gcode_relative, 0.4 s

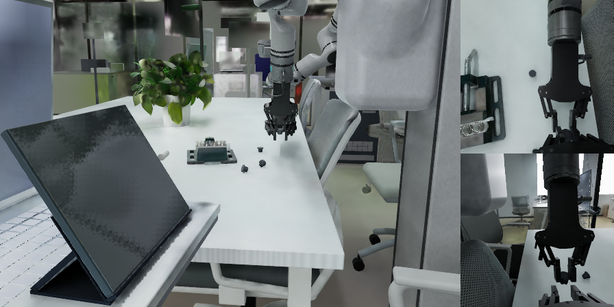R 203 -168 74, -1 94 -35, 100 1 -1, 26. L 204 -149 102, 0 -35 -94, -100 -3 1, 17. Camera 207 1005 283, 11 -97 -22, -99 -11 0

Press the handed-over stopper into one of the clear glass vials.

T1 G91 G1 X6.6 Y-32.6 Z4.6 A-14.9 B-0.2 C-0.2 S25.9
T2 G91 G1 X37.7 Y-2.0 Z5.3 A2.1 B0.4 C14.7 S11.0
